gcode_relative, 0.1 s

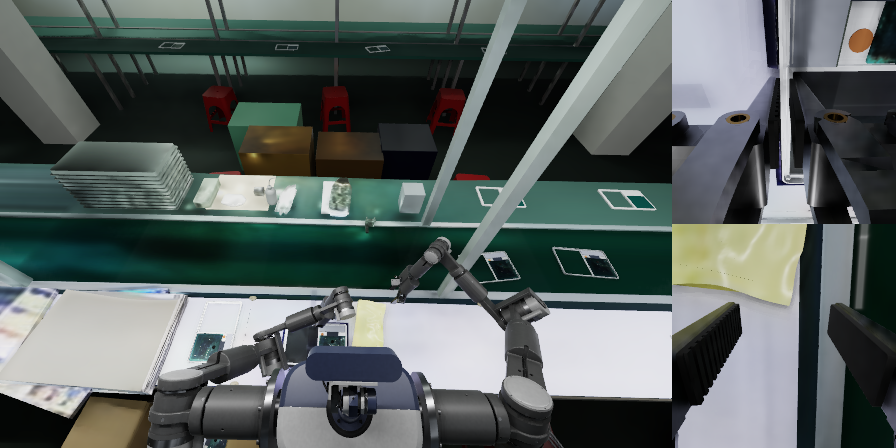R 468 -216 121, 0 25 -97, 100 -1 0, 57. L 370 118 35, 0 30 -95, -100 1 0, 6. Camera -67 32 1263, 63 1 -77, 2 -100 1

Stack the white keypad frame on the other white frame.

T1 G91 G1 X0.0 Y0.0 Z0.0 A0.0 B0.0 C0.0 S58.5
T2 G91 G1 X-0.2 Y0.3 Z2.7 A0.0 B0.0 C0.0 S0.0
